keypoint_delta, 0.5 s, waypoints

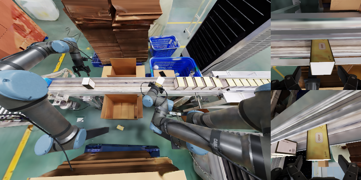R 216 667 350, 44 55 71, -85 -1 53, 88. L -521 645 435, 2 85 -53, 100 -2 1, 87. Camera 779, -1 92 40, 100 1 0

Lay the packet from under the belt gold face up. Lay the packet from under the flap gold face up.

R506500493499493512493497503 L502505508501495489492493491
